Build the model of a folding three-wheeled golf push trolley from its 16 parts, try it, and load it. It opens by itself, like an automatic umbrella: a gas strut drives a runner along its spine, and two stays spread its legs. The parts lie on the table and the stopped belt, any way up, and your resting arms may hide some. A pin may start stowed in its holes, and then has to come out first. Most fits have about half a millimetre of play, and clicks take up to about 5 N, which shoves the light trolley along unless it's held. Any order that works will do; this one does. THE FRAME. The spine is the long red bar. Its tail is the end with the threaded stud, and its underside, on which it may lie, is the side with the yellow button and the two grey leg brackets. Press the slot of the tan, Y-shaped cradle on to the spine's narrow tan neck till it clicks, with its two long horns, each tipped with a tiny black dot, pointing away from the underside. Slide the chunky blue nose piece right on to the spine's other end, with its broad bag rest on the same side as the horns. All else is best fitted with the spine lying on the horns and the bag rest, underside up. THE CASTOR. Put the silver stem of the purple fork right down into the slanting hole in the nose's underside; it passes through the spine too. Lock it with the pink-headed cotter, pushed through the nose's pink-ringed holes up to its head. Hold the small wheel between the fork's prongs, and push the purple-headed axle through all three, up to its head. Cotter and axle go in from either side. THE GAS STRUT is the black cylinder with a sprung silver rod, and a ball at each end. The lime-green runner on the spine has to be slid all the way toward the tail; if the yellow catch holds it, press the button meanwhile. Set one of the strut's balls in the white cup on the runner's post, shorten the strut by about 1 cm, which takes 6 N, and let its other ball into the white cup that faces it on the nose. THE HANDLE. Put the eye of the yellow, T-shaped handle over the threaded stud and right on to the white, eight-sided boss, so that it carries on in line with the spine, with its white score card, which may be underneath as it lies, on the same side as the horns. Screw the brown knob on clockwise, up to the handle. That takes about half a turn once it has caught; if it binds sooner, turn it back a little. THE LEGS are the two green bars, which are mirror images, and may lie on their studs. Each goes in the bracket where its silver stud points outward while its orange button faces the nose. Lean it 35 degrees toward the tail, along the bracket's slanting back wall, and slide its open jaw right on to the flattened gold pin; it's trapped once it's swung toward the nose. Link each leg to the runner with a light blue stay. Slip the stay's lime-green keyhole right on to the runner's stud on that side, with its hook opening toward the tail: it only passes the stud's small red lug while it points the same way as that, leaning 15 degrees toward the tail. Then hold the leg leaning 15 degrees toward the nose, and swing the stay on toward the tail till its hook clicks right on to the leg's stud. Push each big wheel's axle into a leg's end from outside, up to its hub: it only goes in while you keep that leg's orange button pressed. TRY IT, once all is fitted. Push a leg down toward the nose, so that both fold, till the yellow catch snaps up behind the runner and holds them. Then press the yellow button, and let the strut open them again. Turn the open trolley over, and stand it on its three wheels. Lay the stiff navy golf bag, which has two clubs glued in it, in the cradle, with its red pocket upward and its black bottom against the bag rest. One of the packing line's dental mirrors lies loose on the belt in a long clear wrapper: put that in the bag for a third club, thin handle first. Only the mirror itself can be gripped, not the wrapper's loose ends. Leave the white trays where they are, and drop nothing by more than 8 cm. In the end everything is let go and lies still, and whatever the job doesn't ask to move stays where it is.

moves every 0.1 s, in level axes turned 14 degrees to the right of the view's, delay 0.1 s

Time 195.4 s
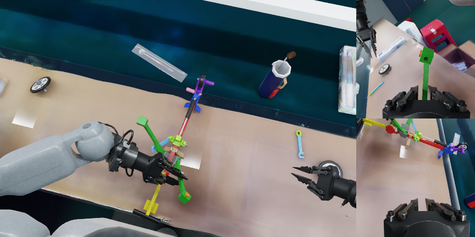C559 R581656304442577526497466594018e637563200 L510665278587549491463550421022e375616228

R505512513515482485500 L506481485503498503500
R505513513515482485500 L504488492
R505514511514482484500 L502494497
R505514511513482484500
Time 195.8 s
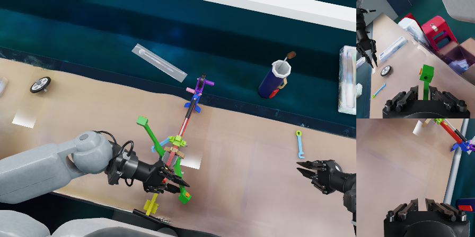C559 R586662309455584530463452580018e638563203 L512660274585552494464551422022e373614226

R505515511513482485500
R505516511514482485500
R505517509513482485500
R504517508513482485500
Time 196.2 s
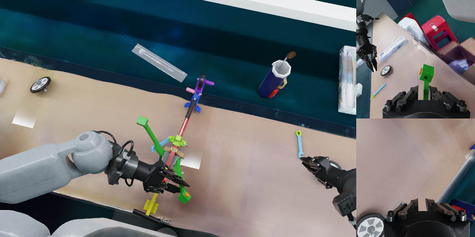C559 R590668315468586538433450556018e639564206 L512660274585552494464551422022e373614226

R505517510513483484500
R505518509513483484500
R503518509513482485500
R504520508512482485500
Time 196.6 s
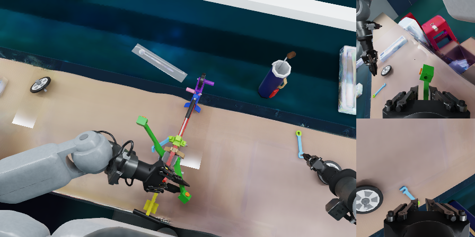C559 R594674321478584550412461526018e639564209 L512660274585552494464551422022e373614226

R506520509512483484500
R505521510512483484500
R503522511512483485500
R501523512510485487500
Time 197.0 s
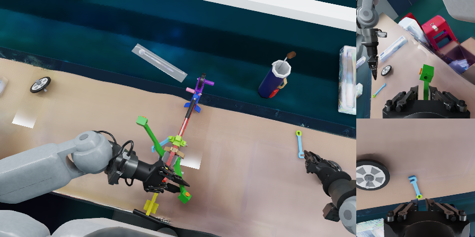C559 R598680327484577562402482496018e640565215 L512660274585552494464551422022e373614226

R499523511508487488500
R497519511505491493500
R496518509502495497500
R496510505
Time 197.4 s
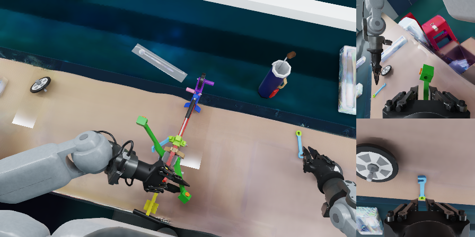C559 R599687332484571568402498480018e640568223 L512660274585552494464551422022e373614226

R496505500
R498502499
R498502499
R499502499
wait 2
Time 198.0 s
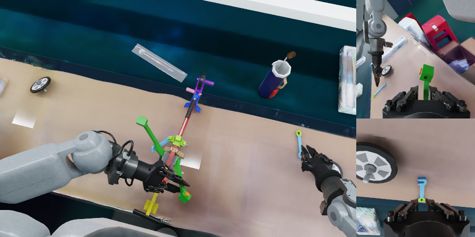C559 R598689333484571568402498479018e640569226 L512660274585552494464551422022e373614226

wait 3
R498505505 L500501499
R496510511 L500503498501501501500
R495513514 L500502497501501501478
R495514514500500499500 L501500497500501500478
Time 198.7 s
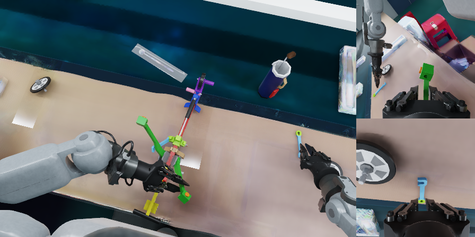C559 R597692336484571568402498479018e640570229 L511660274585553495463552423018e373614226

R495513512 L501500498500500500488
R494512511 L501500498500500500492
R497507506500500500482 L500501499500500500492
R499503502500500500482 L500503501499500499492
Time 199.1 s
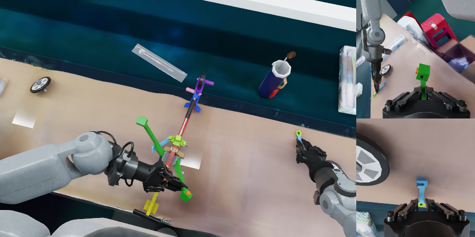C559 R596696340484571568402499478015e639574236 L511660274585553495463552423010e373614226

R501501500500501500490 L501500505496499500492
R501501500500501500492 L503497508492496501492
R501490499500500500492 L504496512490495502492
R500480499499500500492 L505495514489494502492
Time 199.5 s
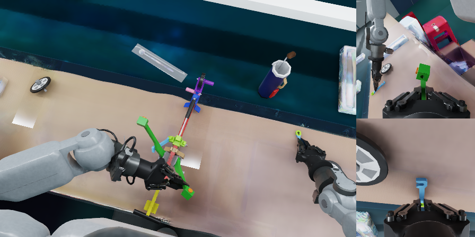C559 R596697341485571569402499479009e638574237 L512659275585552494465547419010e374616228

R499467501499502502492 L505495518487493502492
R496460503498503505492 L505495519486493502492
R486455498492508512492 L505496521485492503492
R477451495487512518492 L505496522485492503492
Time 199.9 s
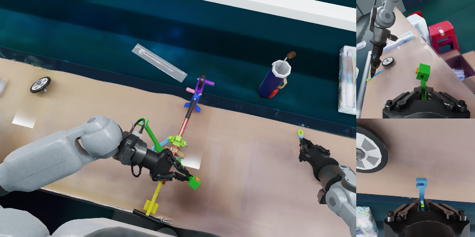C559 R594687338483575563402492483009e640570229 L514657281584553491473527408010e380622234

R468453494487512520492 L504497523485492502492
R468459493487512520492 L504498523485492502492
R465469490485512520492 L504499523484492503492
R464474490485513520492 L503500524484492503492
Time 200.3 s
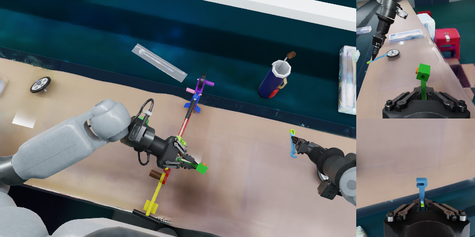C559 R581672333470582549407463506009e640568223 L516655289583554489484504401010e387627242

R462481488485512520492 L502501524485492502492
R461485486485511520492 L502502523486492502492
R461491485485511520492 L501502518489494502492
R461495484484512520492 L501502514492495501492
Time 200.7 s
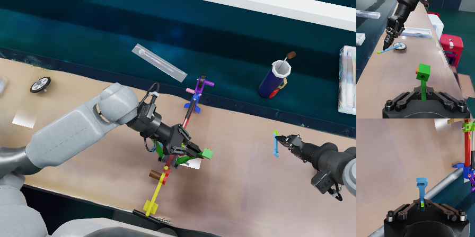C559 R566665327453580537426442534009e640568224 L517656297583554486494483402010e392630248

R462501483483512520492 L500501508496497500492
R463505482483511520492 L500500503
R463510481483512520492 Le494491507
R463514481482512520492 Le492489508
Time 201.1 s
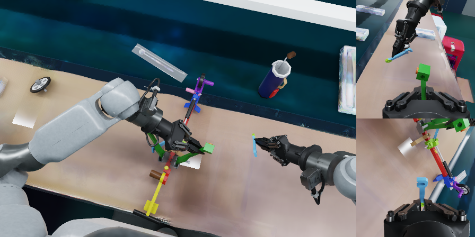C559 R550665320436571529454434560009e640569228 L517656299583554486498477403010e393629250

R462518479482511520492
R462519481482512520492
R461523480482512520492
R461525480482511520492 Le492488508
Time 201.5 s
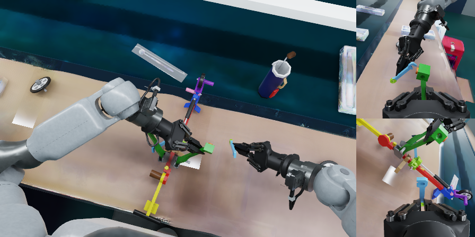C559 R534670314421555526487443581009e638573236 L517656299583554486498478403010e391627252

R459526479481510520492 Le490486509
R458526480482511520492
R460521484484509518492
R463518485485507516492e483528529
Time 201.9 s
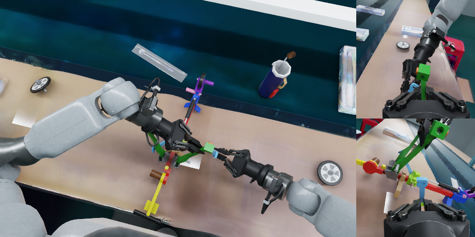C559 R519679308412537530516465592009e634582248 L517656299583554486498477403010e389624253

R470508493491505510492e487520521 Le491486509
R475502494495502505492 Le490483510
R486497499498501503492
R494498500
